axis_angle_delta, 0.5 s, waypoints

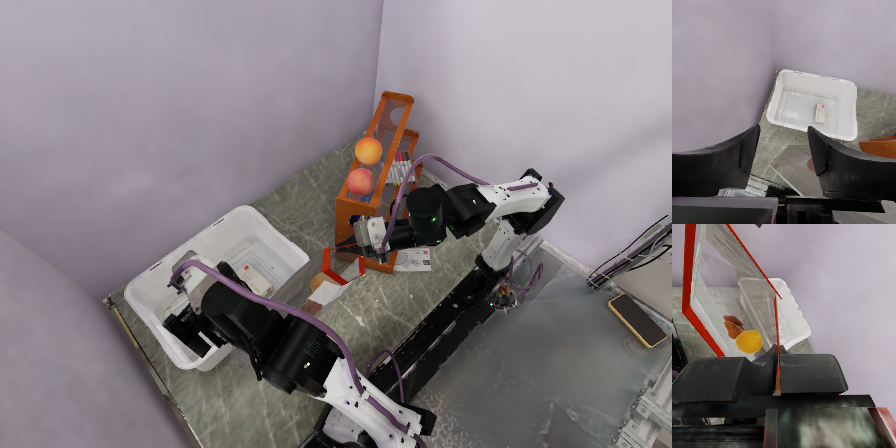R 208 114 420, 60 75 -28, 75 -41 53, 2. L 264 389 448, 90 25 -37, 27 -96 0, 73. Camera -76 389 1049, 43 -39 -81, -68 -74 0

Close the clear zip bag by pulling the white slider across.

right position: 0.3 9.2 -3.0; rotation: -0.37 -0.81 0.46 31.8; gripper: 0.0
left position: 0.7 -0.1 0.4; rotation: 0.05 -0.59 -0.80 2.3; gripper: 7.4
